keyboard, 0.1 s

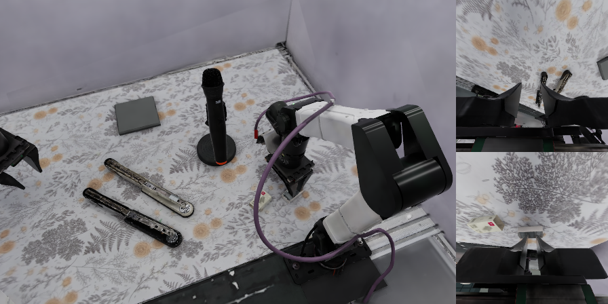R 164 703 382, 0 100 -1, 82 1 57, 18. L -463 587 354, -14 99 7, 42 0 91, 46. Camera 729, -1 82 58, 100 1 0

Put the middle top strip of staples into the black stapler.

R> x1
